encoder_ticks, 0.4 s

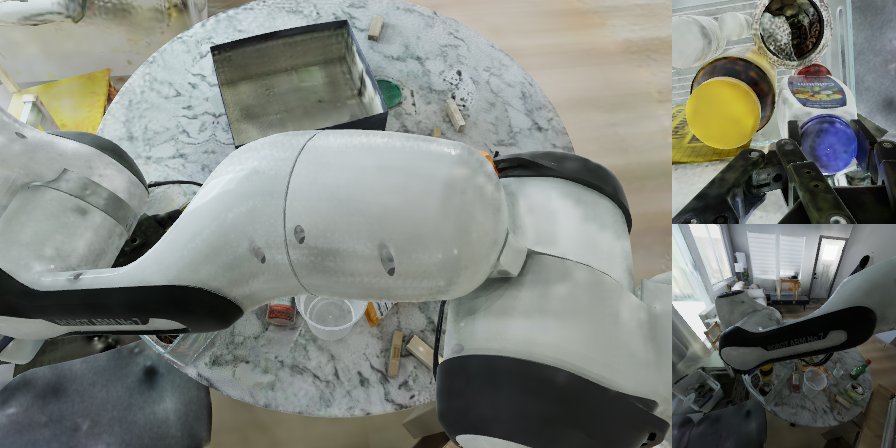R joints 25 39 7 -75 -6 115 27, 638 373 190, -1 0 -100, -11 99 0, 40. Camera 255 295 848, 33 -31 -89, -64 -77 3
2334,2492,2132,1196,1980,3360,2353,40

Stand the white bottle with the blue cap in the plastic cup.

2334,2484,2132,1206,1981,3342,2352,0
